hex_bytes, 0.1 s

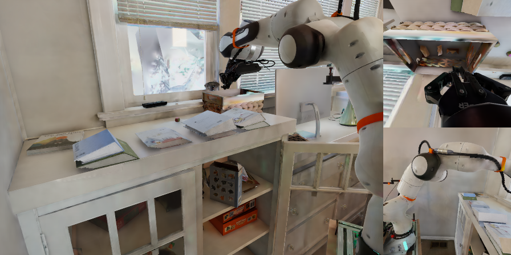R 183 115 1190, -21 84 51, -86 8 -50, 20. Camera 277, -1 27 96, 100 3 0

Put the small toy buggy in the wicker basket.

8417C08FE7E280C808FFF
